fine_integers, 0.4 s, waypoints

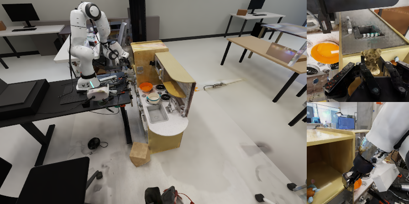R 411 226 246, 40 16 -90, -2 99 17, 34. Camera 339 -1246 999, 17 72 -67, 97 -23 0
41074,22572,24554,198,27224,2323,3419

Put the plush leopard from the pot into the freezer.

47999,26837,22664,-70,25820,2372,13
